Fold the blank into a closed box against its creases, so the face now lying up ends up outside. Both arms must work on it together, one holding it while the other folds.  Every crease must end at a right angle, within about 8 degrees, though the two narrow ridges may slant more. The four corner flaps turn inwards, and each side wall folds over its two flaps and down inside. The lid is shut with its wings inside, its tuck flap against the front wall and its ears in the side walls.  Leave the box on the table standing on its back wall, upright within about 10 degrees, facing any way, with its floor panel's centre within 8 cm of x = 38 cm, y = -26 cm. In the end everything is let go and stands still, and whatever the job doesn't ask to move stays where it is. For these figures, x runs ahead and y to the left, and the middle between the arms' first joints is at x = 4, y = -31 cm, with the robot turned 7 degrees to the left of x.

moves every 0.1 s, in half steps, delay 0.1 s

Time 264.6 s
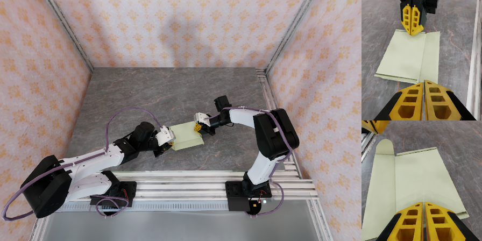C560 R518700352422562494492500600000 L490692332573561531540499408000

hold
L501496501
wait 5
R500502500
hold
R500502500
R501502499
R500504497
R500504497
R500506497
R500506497
R500508497
R501508499
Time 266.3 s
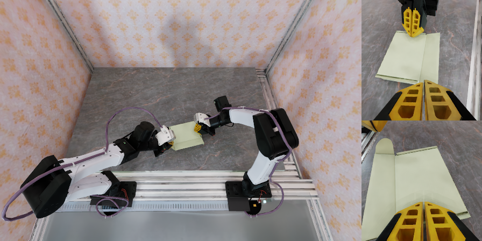C560 R518701352422562493492501600000 L490692332573561531540499408000

R501506499
R501506499
R501508499
R501508499
R501508499
R500500500
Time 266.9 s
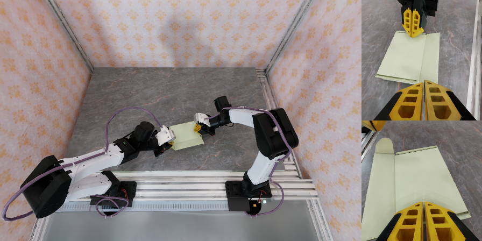C560 R518701352422562493492500600000 L490692332573561531540499408000

R500500500
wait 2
L501518501
L503534503
L494542497
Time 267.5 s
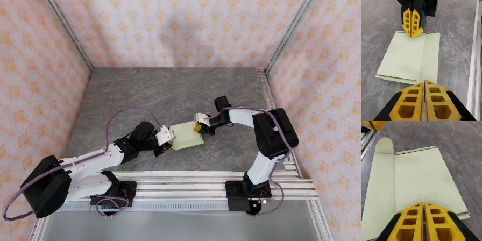C560 R518701352422562494492500600000 L490692333573561531540499408000

L483550488
L476554481
L479554481
L486552486
